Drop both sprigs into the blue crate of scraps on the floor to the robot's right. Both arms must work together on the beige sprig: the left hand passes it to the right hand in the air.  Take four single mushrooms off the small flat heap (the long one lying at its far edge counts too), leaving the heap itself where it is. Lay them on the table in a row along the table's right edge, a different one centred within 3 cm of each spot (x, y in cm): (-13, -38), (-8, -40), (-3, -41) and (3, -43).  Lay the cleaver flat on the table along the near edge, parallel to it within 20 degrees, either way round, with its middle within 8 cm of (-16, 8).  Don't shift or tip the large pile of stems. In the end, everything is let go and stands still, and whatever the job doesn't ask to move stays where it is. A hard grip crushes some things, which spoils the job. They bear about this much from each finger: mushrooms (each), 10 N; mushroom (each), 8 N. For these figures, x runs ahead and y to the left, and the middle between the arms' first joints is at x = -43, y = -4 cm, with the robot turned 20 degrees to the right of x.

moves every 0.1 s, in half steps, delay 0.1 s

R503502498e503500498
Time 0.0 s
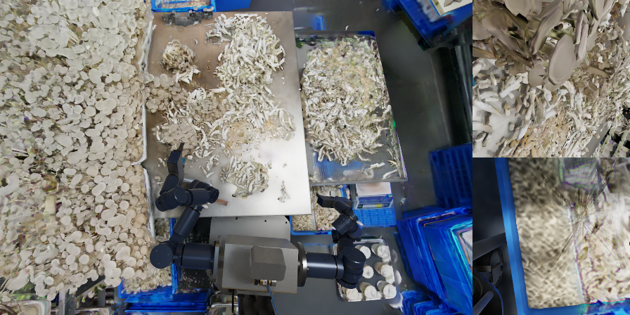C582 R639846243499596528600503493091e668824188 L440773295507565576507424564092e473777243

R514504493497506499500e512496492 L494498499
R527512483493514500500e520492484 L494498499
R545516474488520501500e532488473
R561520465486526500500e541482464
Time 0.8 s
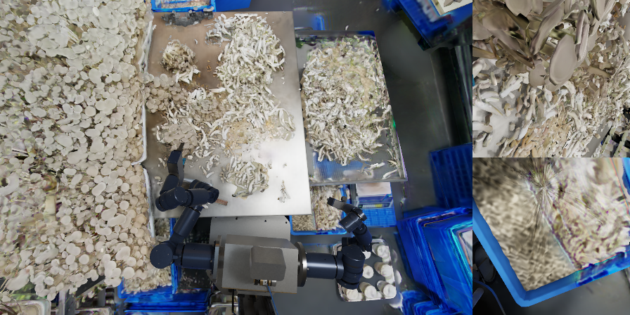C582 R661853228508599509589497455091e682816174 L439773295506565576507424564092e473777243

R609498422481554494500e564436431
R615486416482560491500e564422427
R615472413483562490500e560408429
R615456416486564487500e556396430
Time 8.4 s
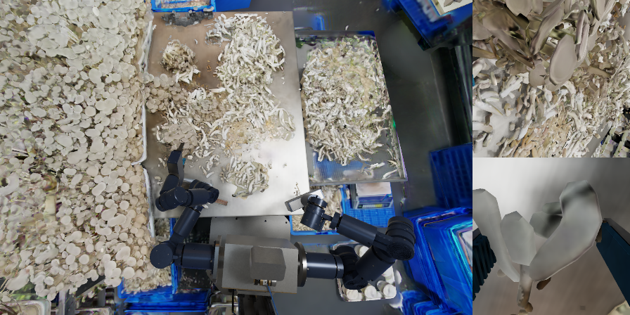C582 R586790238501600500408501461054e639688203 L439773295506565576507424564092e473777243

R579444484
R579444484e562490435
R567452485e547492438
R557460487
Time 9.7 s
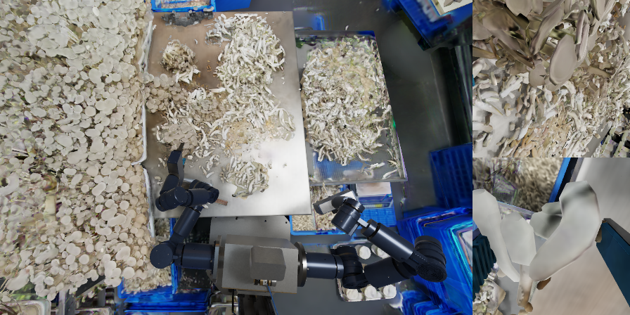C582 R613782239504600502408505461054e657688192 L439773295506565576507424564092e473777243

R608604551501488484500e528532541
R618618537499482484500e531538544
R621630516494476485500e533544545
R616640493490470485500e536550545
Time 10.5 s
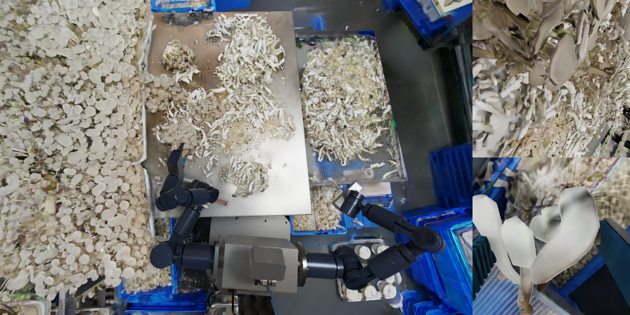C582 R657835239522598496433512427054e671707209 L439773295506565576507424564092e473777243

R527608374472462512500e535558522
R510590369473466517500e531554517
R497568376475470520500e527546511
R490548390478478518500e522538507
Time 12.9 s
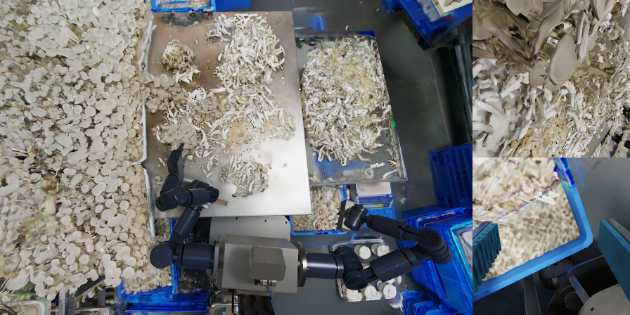C582 R653841209507597475467479408047e678709203 L439773295506565576507424564092e473777243

R469406546503502501495
R469406546
R469406546503500501500
R469408546
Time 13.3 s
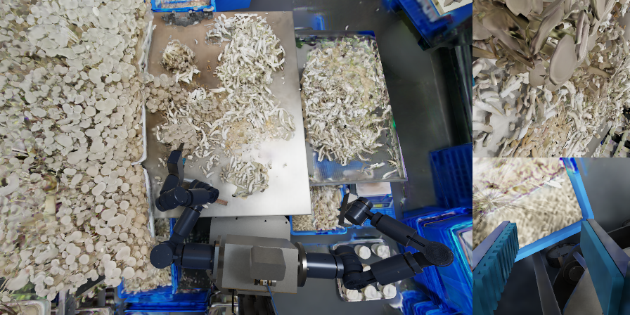C582 R646818220507597478466481408035e676702196 L439773295506565576507424564092e473777243

R467408544504500502500
R472418537
R477430533
R486462519
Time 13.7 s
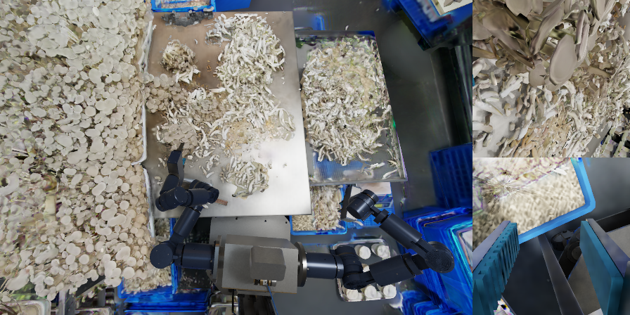C582 R641803228506598479466482408035e673698193 L439773295506565576507424564092e473777243

R495490503
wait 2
L498498501e500498500
L491494501501496494500e501490502
L480488499503490491500e501480504
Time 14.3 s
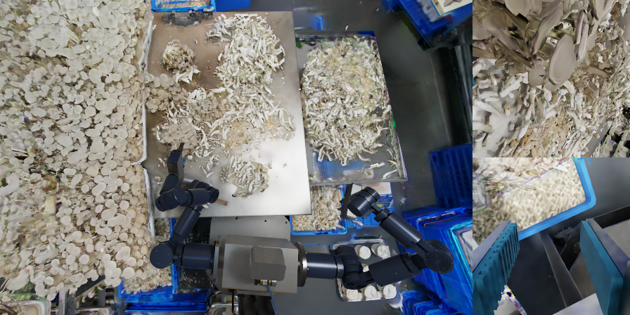C582 R640800229506598480466483408035e671697194 L439773295507565576505424565092e473776244

L472482498503486486500e501468504
L466478497504484481500e500456507
L461476496503482476500e500446507
L455476492503480473500e499438506
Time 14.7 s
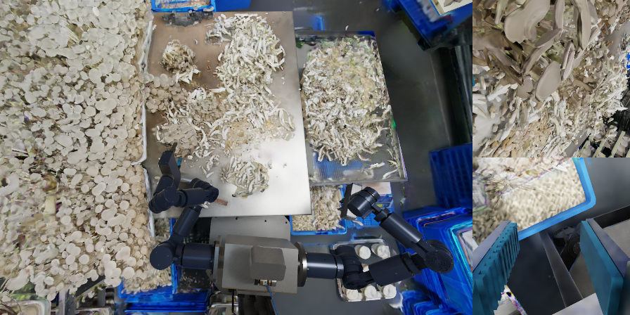C582 R640800229506598480466483408035e671697194 L431768295506562578487423562092e473768245

L455480487501478470500e499430503
L458486485499478467500e499424498
L463492482497478463500e498418494
L470498477494480463500e495412489
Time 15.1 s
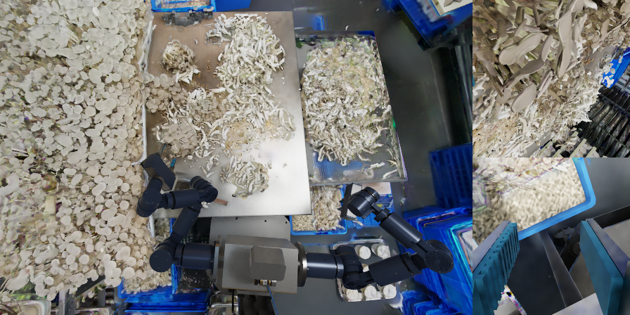C582 R640800229506598480466483408035e671697194 L422766292508561579459430558092e472752244

L480506475491484462500e493408483
L492514471487488460500e491406477
L507518468486492461500e490406471
L521520464482498464500e491408462
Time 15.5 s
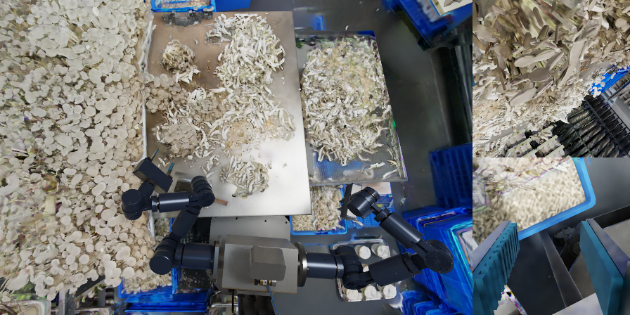C582 R640800229506598480466483408035e671697194 L420769285518565574436451559092e471734240

L535522459480504468500e489410456
L544522455478510472500e489414449
L552520449476514475500e489418442
L558518443475520481500e491424438
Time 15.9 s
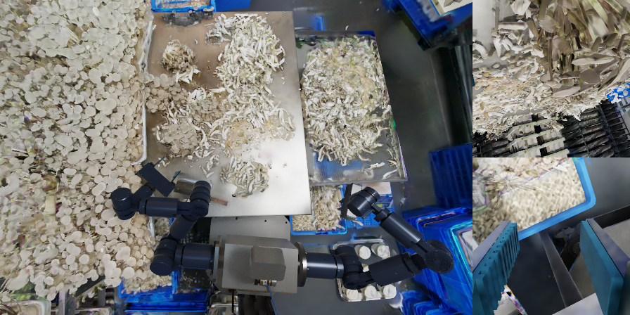C582 R640800229506598480466483408035e671697194 L429774276537570561431477568092e468716230

L561514436475526488500e491430434
L557512431477528494500e491436431
L550510429478532500500e492442428
L539508427480534506500e489448428
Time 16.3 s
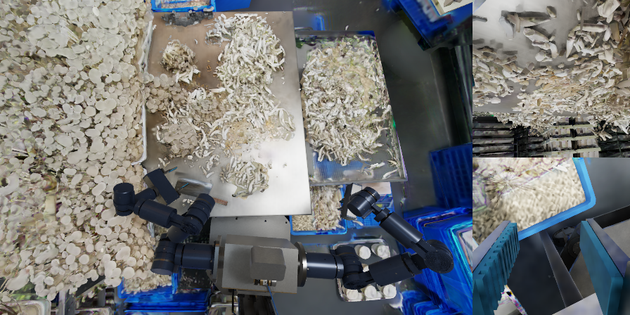C582 R640800229506598480466483408035e671697194 L441777261551577538446494584092e466702216

L529506426482536513500e490454426
L517506430484536516500e492462428
L505504433489536520500e492468432
L495502440491536523500e495474433
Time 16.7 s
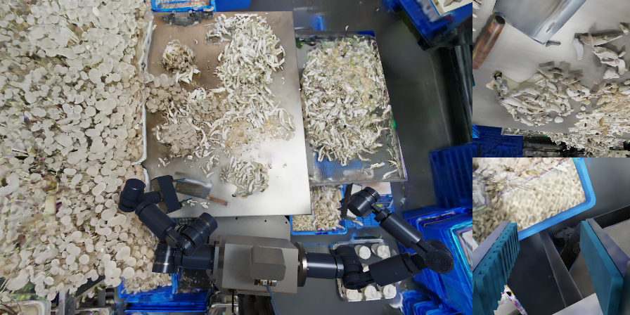C582 R640800229506598480466483408035e671697194 L445779246549586515470501595092e464694202

L486502449493534525500e495478436
L480500458495530525500e495484440
L476496465500528524500e499488445
L473496472501526523500e499492450
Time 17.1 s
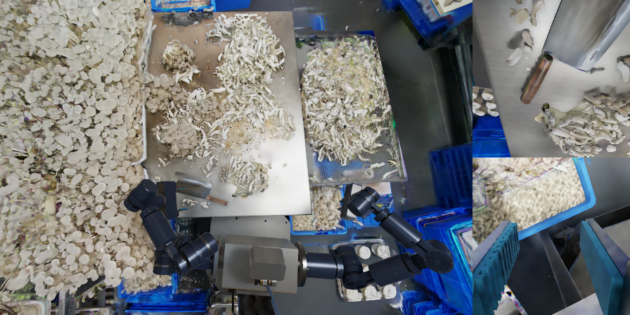C582 R640800229506598480466483408035e671697194 L442779237537593503489501599092e463690191

L474496479501522523500e499494457
L476494487502518520500e499496464
L480492492501516516500e498496472
L484494494501512512500e497498482
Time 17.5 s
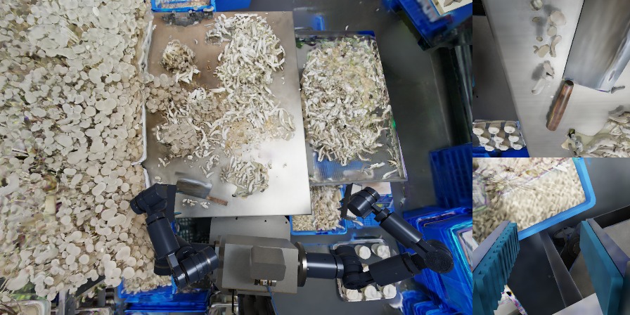C582 R640800229506598480466483408035e671697194 L436778233521598498506501600092e463689182

L491498497500506507500e499500488
Le499500496
hold
hold
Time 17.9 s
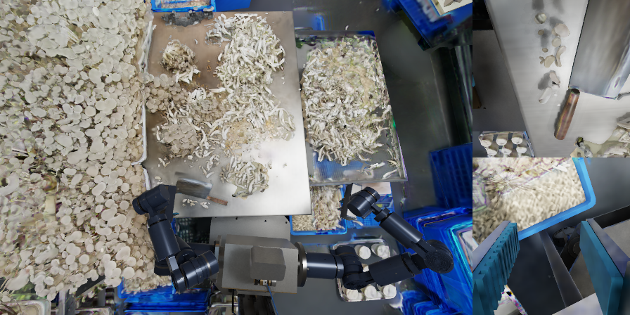C582 R640800229506598479466483408035e671697194 L435778233518598498509501600092e463688181

hold
hold
L500498500500502500460
L500498500500502500460
L500500500500502500477e478490486
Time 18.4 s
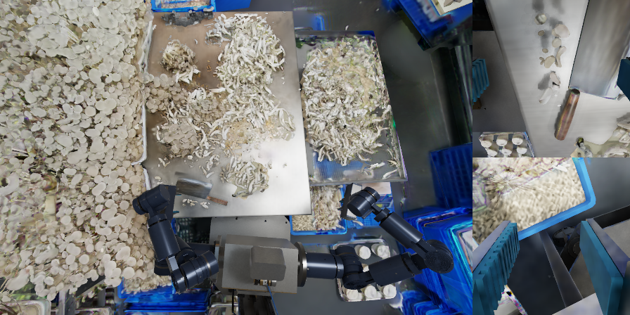C582 R640800229506598479466483408035e671697194 L435778233517598498509501600056e463688180

Le478490486
hold
hold
hold
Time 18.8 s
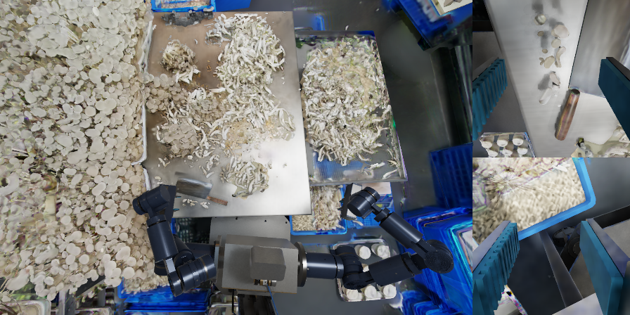C582 R640800229506598479466483408035e671697194 L435778233517598498509500600053e461687179

hold
hold
L507526503500502493500e490496517
L521584505499502477500e469490560
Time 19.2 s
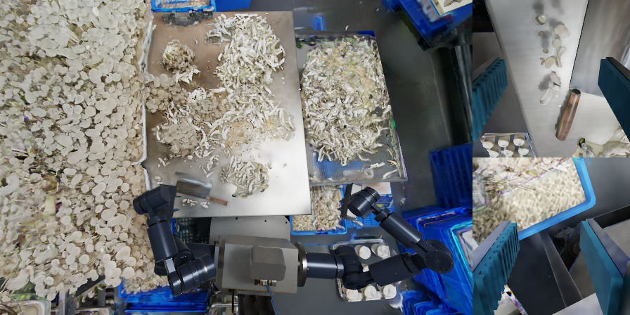C582 R640800229506598479466483408035e671697194 L435780233519598498510500599053e459687183

L526624499496500469500e454490595
L518602490497496478500e462498582
L507544493499496491500e483500536
L502508499
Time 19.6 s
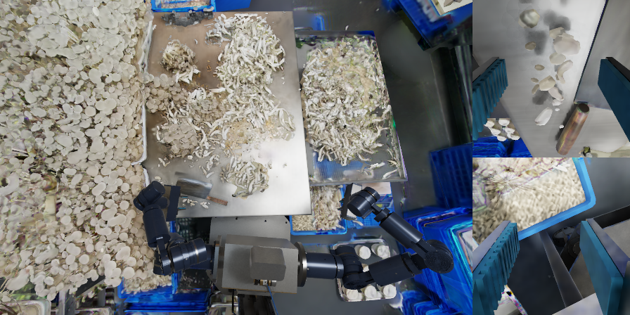C582 R640800229506598479466483408035e671697194 L439798232534594496510500599053e453686194

hold
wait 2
L509512499e512508514
L522540500499500498500e537524543
L526562499e553538566
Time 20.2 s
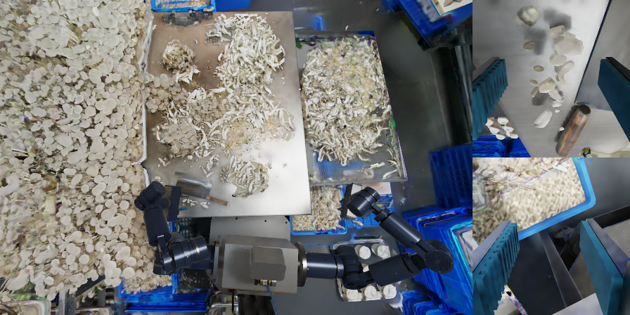C582 R640800229506598479466483408035e671697194 L442802232535594497510500599053e456688198

L518554497e545536551
L505526497e522516521
L501506497
hold
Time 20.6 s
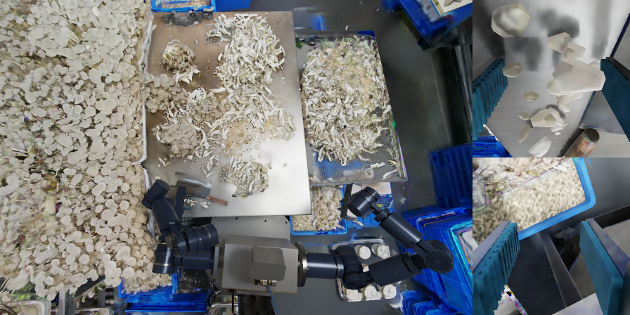C582 R640800229506598479466483408035e671697194 L444809232535594496510500600053e462692205

hold
hold
L500500500501500502473
L501500502501500502473
L500500500500500500489
